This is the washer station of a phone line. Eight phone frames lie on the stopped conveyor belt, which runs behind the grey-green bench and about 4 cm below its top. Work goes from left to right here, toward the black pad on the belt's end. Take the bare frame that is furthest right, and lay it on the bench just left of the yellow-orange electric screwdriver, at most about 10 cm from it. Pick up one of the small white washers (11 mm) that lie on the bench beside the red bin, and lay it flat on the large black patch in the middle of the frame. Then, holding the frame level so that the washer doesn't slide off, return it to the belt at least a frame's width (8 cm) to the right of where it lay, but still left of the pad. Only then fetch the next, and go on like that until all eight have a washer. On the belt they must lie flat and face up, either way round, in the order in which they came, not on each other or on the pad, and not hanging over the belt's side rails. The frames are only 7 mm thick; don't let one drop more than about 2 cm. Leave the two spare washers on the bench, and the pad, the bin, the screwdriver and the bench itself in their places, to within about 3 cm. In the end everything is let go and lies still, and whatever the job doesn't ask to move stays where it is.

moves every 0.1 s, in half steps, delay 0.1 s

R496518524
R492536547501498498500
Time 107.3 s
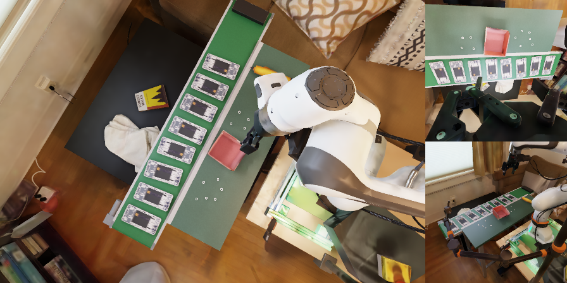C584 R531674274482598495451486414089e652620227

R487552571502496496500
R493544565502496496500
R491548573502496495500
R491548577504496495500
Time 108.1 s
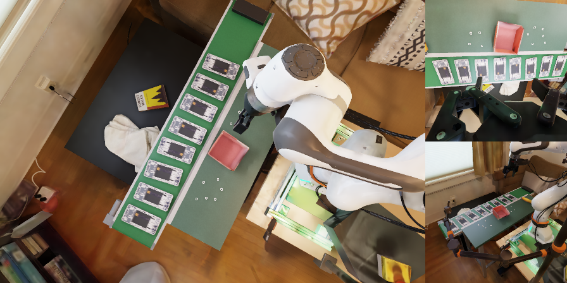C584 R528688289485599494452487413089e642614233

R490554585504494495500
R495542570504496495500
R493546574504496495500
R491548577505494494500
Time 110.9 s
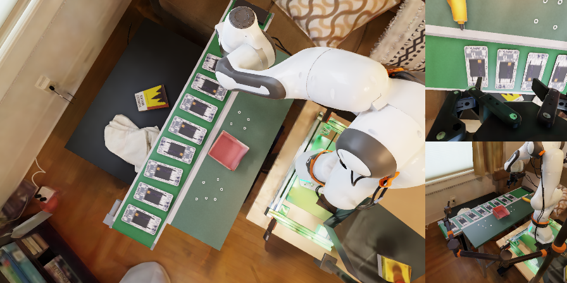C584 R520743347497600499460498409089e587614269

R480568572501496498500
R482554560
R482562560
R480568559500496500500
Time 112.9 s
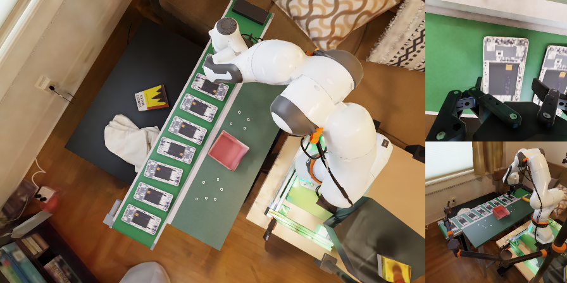C584 R517784366502600500462501407089e564640292

R488514512
R488514512
R488514512
R488510512
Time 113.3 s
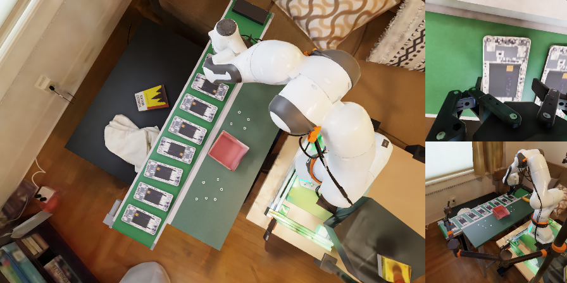C584 R517786366502600500462501407089e563642293

R486506511
R486502511
R486500511
R488500512
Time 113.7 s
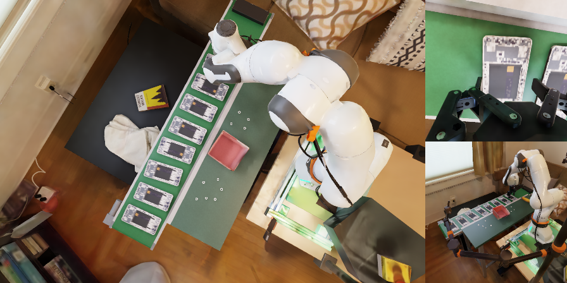C584 R517787366502600500462501407089e563642293

R488500512
R491500511
R494502508
R497502503
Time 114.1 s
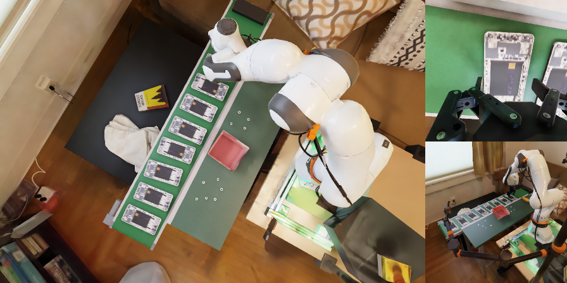C584 R516787367500600500463500407089e563643294

hold
hold
hold
hold
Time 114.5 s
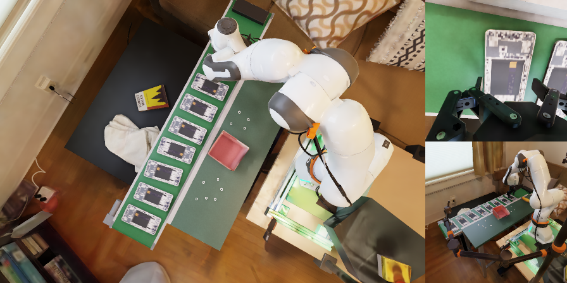C584 R515787368499600500463499407089e563643294

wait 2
R501504503
R501508507501500498500
R501508507
R501512507
R502516505
R503518503
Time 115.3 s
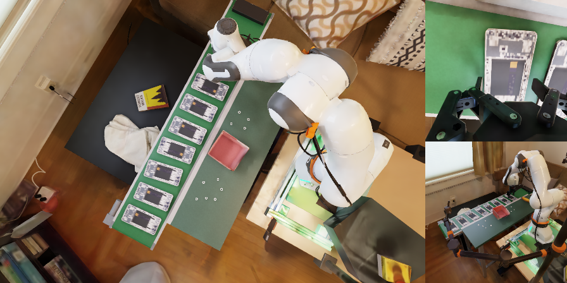C584 R515788368499600500463500407089e563644295

R501520503
R499514502
R499508502
R497504501
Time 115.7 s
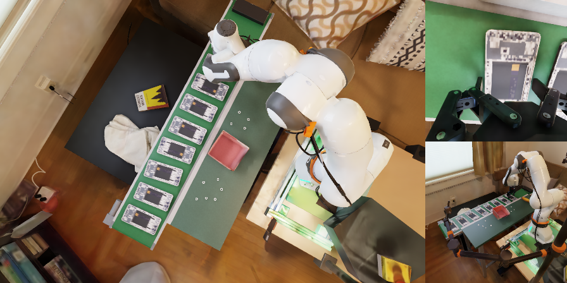C584 R516790368500600500463500407089e562645295

hold
hold
R497500501500500500460
R499500502500500500460
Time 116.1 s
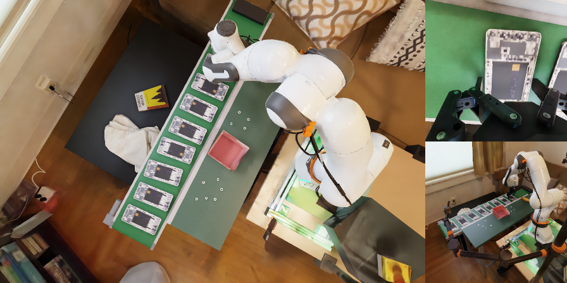C584 R515790368500600500463500407087e562646295

R499500502500500500460
R500500500498502499460
R500484500498502499460
R500470500498502499460
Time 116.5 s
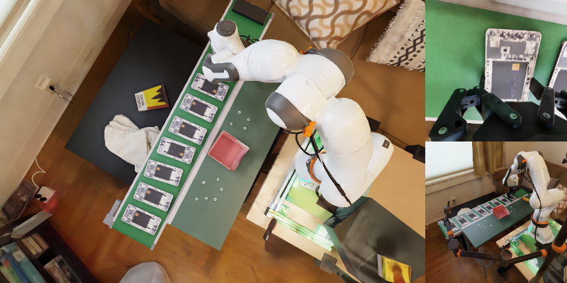C584 R515790368500600500463500407080e562646295

R501452498
R504436495
R507398490
R511364485
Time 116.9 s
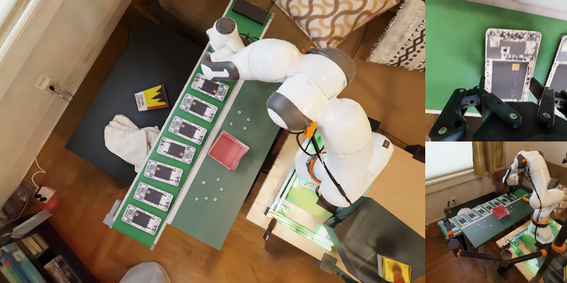C584 R514788369499600501463500407080e562645295

R526352463
R542352438499504493490
R571396416499504493490
R592438404499504493490
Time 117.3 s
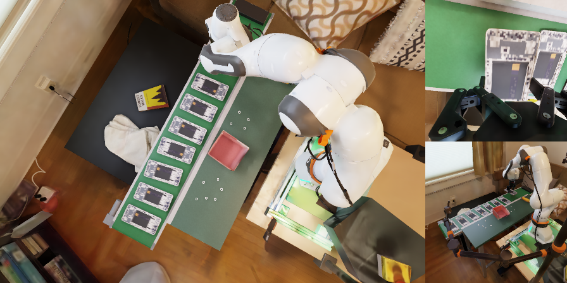C584 R512769369497600500463499407080e568634289

R606472401499504493490
R612492408501504492490
R611500414502504495490
R607500419502502495490
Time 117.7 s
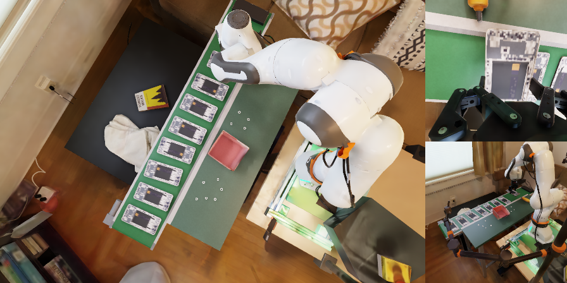C584 R523766358498600499461498408080e574626283

R604500422
R603500424
R602500426
R604504426
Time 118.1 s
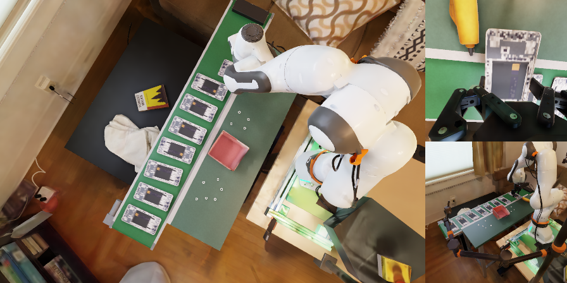C584 R535769349500600499459499409080e579621279

R603506428
R601508432502498501490
R577500447
R563508454
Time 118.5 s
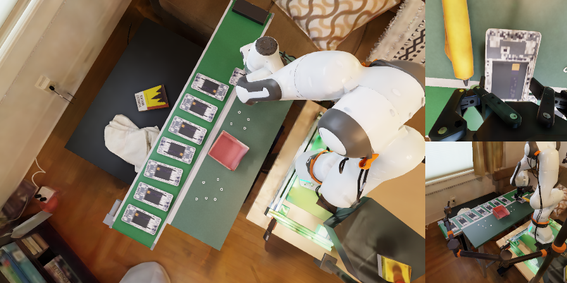C584 R547772342501600500460500408080e583619277

R547514460
R541520464
R535522466
R533522471
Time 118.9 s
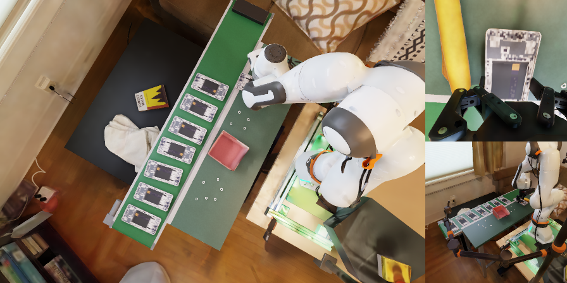C584 R554775338500600500460500408080e584618278

R529520476
R523514479
R518514484
R513514486
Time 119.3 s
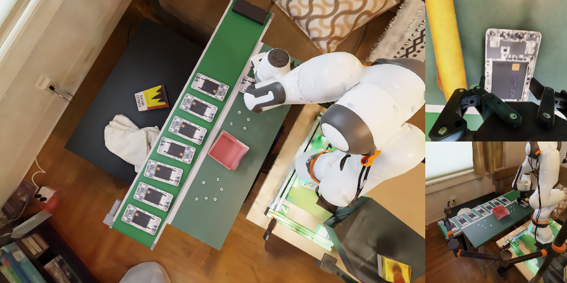C584 R556778336500600500460500408080e584619279

R512512488
R512512488
R511512490
R510510492
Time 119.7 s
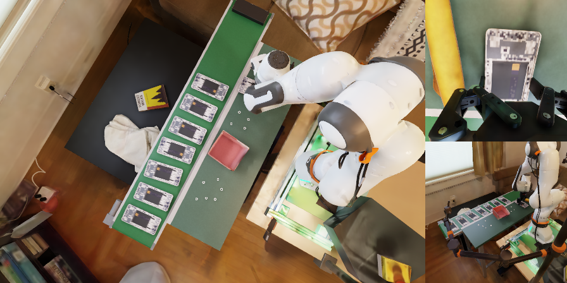C584 R557780335500600500460500408080e583620280

R510508492
R508504493
R509504491
R509504491
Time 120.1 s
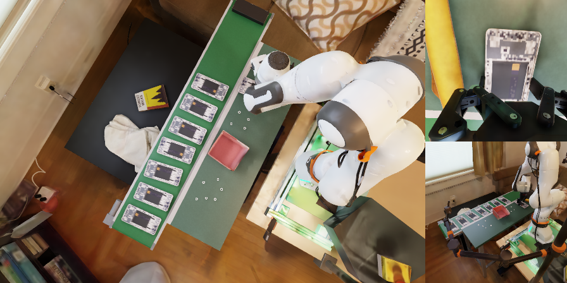C584 R557781335500600500460500408080e583620281

R509504491
R509504491
R510504492
R510504492
R510504492
R503502493499500497514
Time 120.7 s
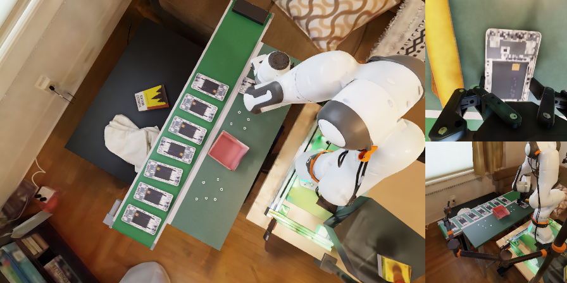C584 R557781335499600500460500408080e583620281

R499500493499500497510
R499494493499500497510
R498486495
R500476496
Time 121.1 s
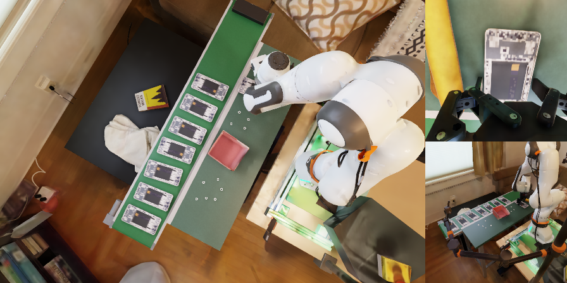C584 R556781335499600500460500408089e583620281

R502466496
R507450494
R513436491
R493434466
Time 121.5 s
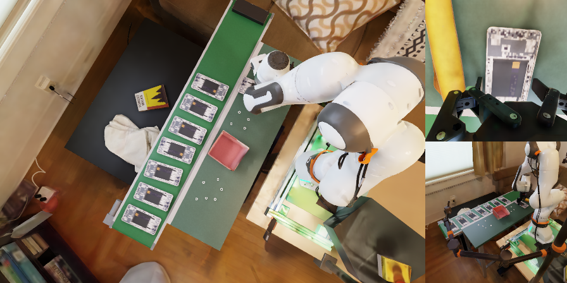C584 R556779336500600501461501408089e583619279

R474436442
R453440419
R461454425
R460464423496502498460
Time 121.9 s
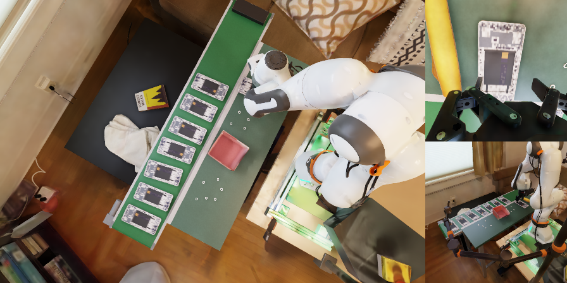C584 R551772332500600501461501408089e586616273

R462472424496502498460
R459478420497504497460
R465482431497502497460
R468494435497502497463
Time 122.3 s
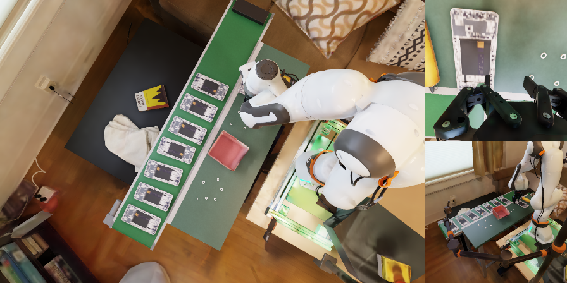C584 R543770323499600501461501408059e587614269

R476504443498502499473
R479512449499504497483
R482516457499504497494
R484518467
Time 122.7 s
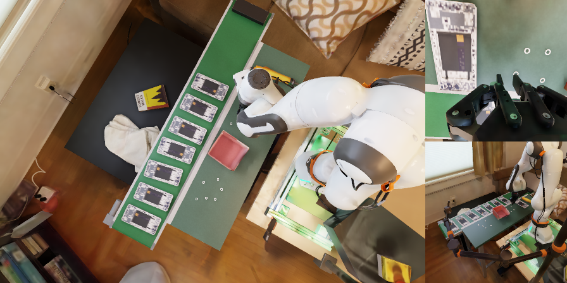C584 R539771316500600500461500408027e585614267

R486516472
R488514477
R490514482
R492516488
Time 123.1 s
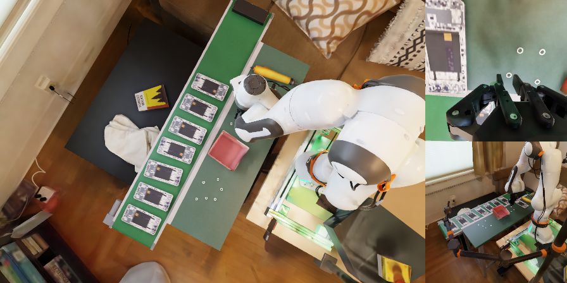C584 R536774312500600500462500408027e582615267

R494514493
R496514494
R497512497
R496508498
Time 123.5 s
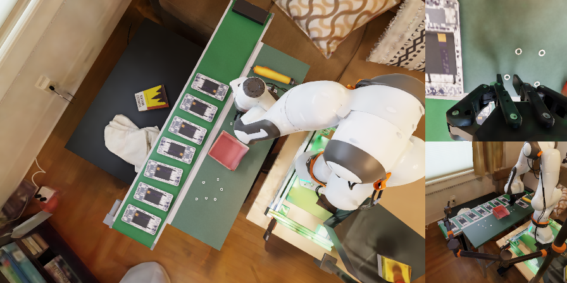C584 R536776311500600500461500408027e580616268

R496504500
R496500500
R496498500
R496498500
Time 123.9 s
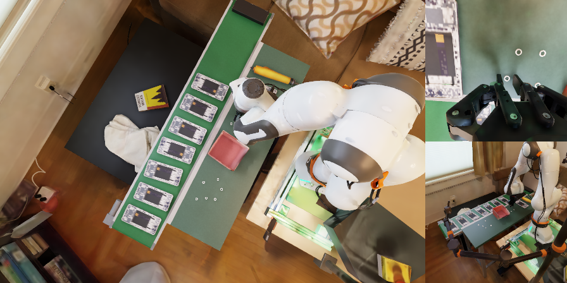C584 R536777311501600500461500408027e579617268

hold
hold
hold
hold
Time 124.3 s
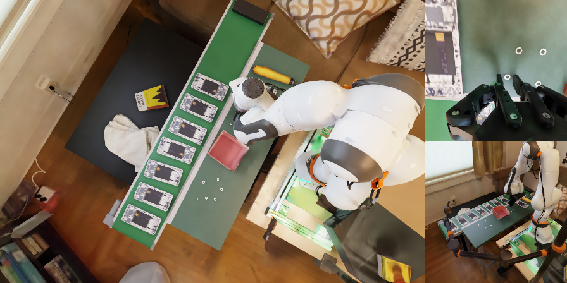C584 R536777311500600500460500408027e579617268

hold
hold
R498504499500500500495
R495508502500500500495
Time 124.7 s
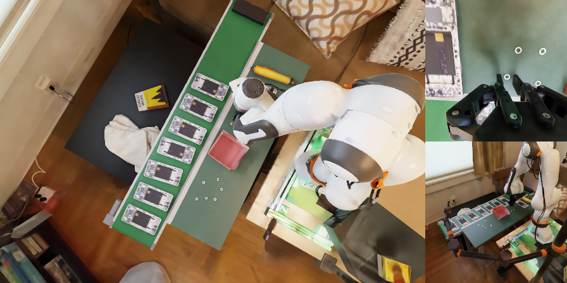C584 R536777311500600500460500409026e579617268

R495510502
R494512504
R496512505
R498512505
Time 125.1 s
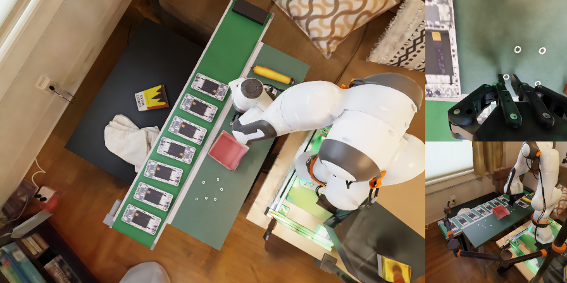C584 R535778311501600500460500409022e578617268

R499510506
R501508507
R501506507
R501506507
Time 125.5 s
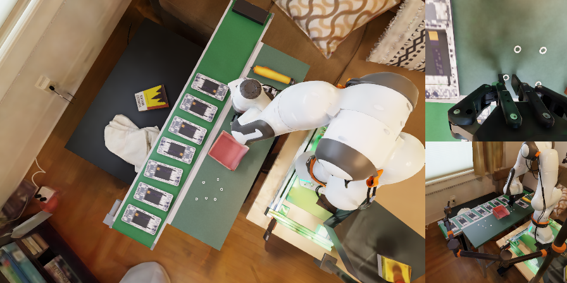C584 R535779311501600500459500409022e577618269

R501508507
R501510507
R504510506
R504512506
R500500500500500500500
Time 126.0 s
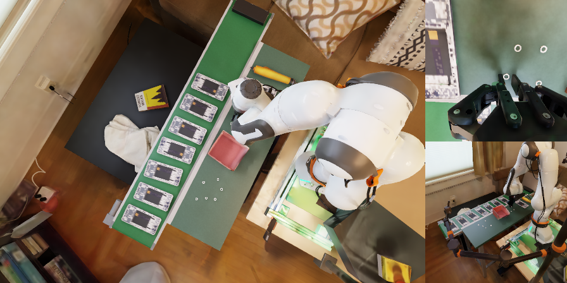C584 R534779311500600500459500409022e577618269

hold
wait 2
R500500500500500500478
R500500500500500500478
R500500500500500500482
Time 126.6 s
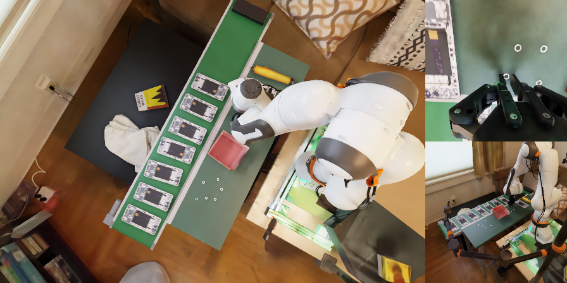C584 R534779311500600500459500409019e577618269

R500500500500500500491
R500500500500500500491
R500500500500500500491
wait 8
R501484498
R500468500
R501450498
R503432499
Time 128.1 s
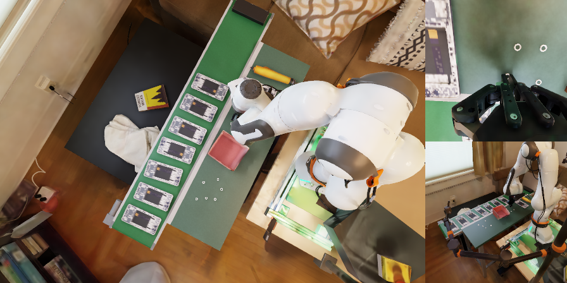C584 R534778311500600500459500409010e578618269

R523430522
R543432541
R554448546
R565462556
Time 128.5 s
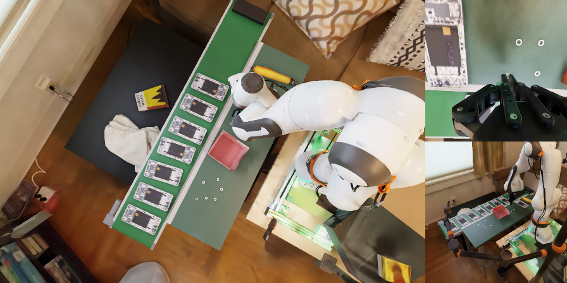C584 R533772314499600500458500409010e583615266

R573474562
R568482557499494497491
R570488563499494497491
R567492566499494497491
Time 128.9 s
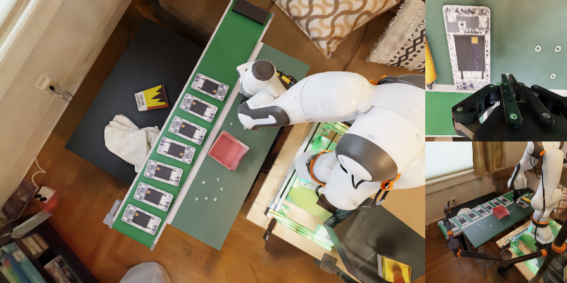C584 R542769324499600501457500410010e587614268

R558494561498494499491
R551512556498494499491
R544526549
R536536541
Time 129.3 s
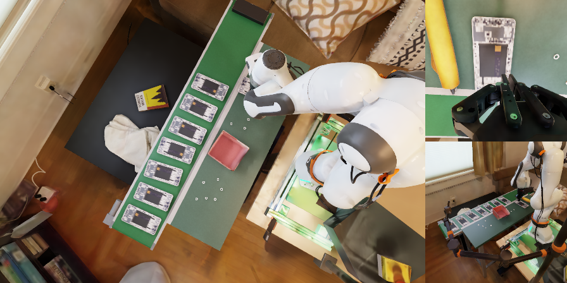C584 R550768332499600501458500409010e589614271

R526536534
R514534526
R505530518
R502524510
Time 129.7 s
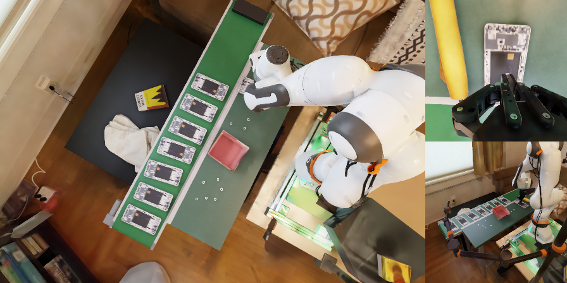C584 R554773336500600499458500409010e586616275

R503518503
R505510504
R506504507
R505500509
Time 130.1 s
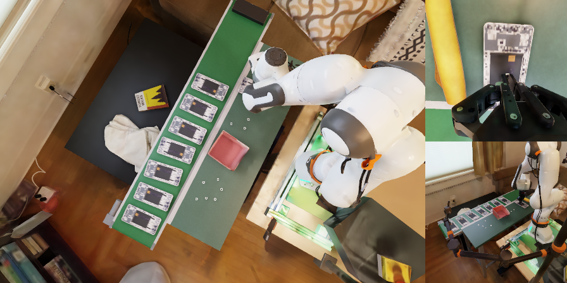C584 R554776336501600499459500409010e584618277

R505498509
R503498508502498501540
R503496508502498501540
R504498506502498501540
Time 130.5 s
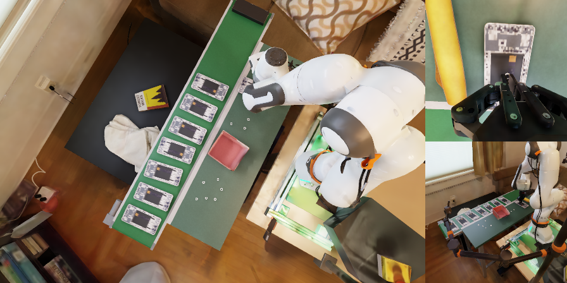C584 R554776336501600499459500409011e584618277

R503498503500498500540
R502500501500498500540
R500500500500500500540
R500502500500500500538
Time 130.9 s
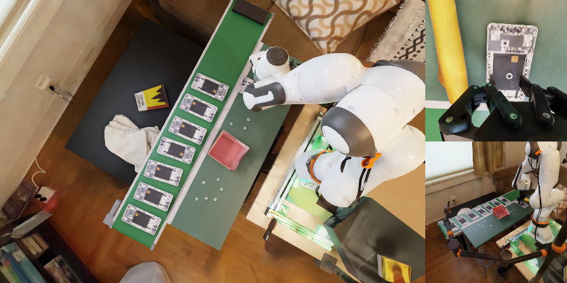C584 R555776337500600500459500409051e584618278

R500504500500500500528
R500508500500500500518
R500512500500500500509
R503516499
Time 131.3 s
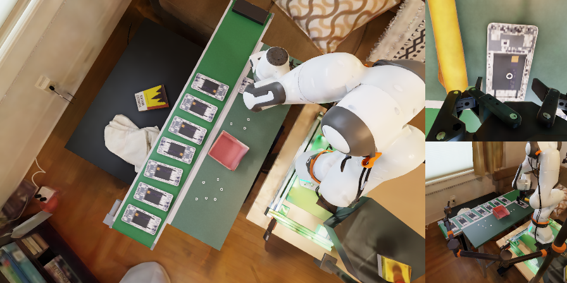C584 R555777337500600500460500409089e584618278

R506518496
R503514497
R503510497
R501506498
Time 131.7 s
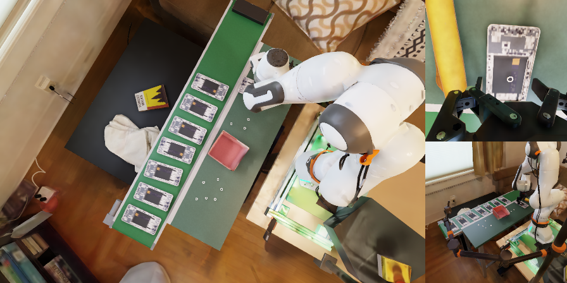C584 R555779336500600500460500408089e583619280

hold
hold
hold
R502506496
R505510494
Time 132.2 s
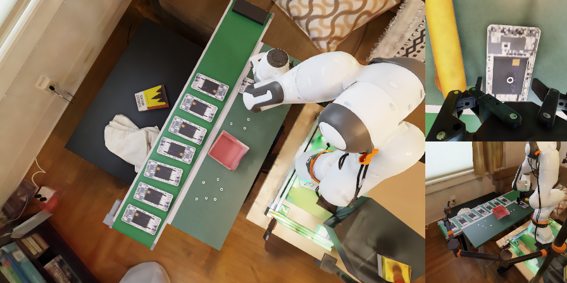C584 R555779336500600500460500409089e583620280

R505510494
R504512495
R504512495
R503510497
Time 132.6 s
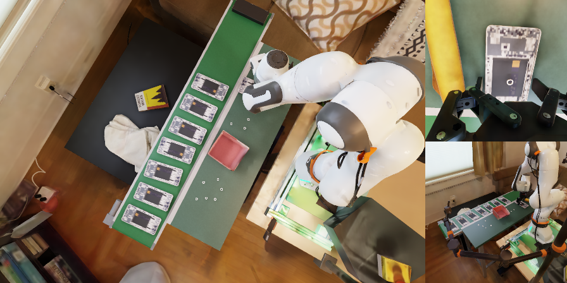C584 R556780336500600500459500409089e582620281

R503506497
hold
hold
hold
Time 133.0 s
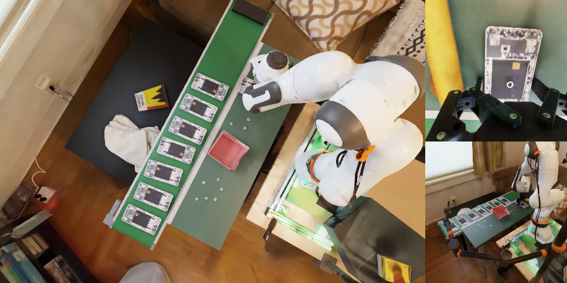C584 R556781336500600500459500409089e582621281

hold
R500498500500500500460
R500498500500500500460
R500498500500500500460
R502498496498500499460
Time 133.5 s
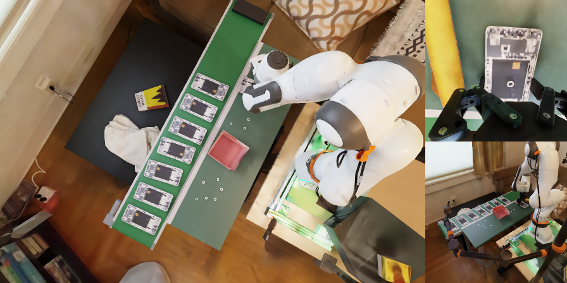C584 R556781336500600500459500409080e582621281

R502484496498500499460
R502468496498500499460
R502450496
R502432496
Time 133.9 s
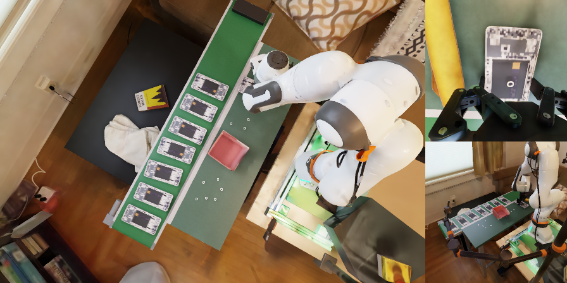C584 R556781336500600500459500409080e583620281

R491406520
R484388541
R474400561498504499490
R471420577498506499490
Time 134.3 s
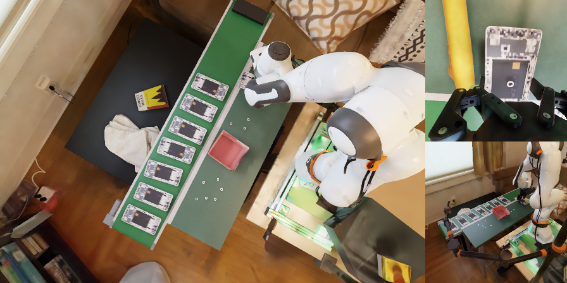C584 R554770341499600500461500408080e587616276

R471444583499506497490
R471468588498506495490
R473484593499506493490
R473494598499506493490
